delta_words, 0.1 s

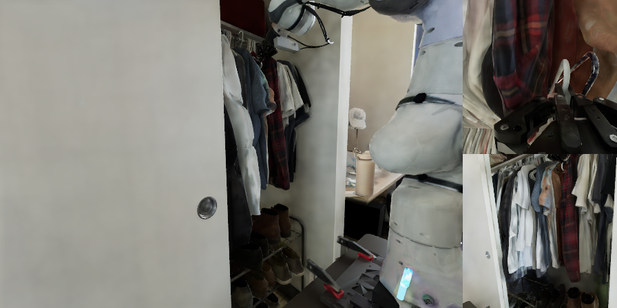R 152 -355 1015, -46 49 74, -85 0 -53, 6. Camera 403, 0 12 99, 100 3 0

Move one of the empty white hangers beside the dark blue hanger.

R left 1 down 2 away 18 cw 1 close 5
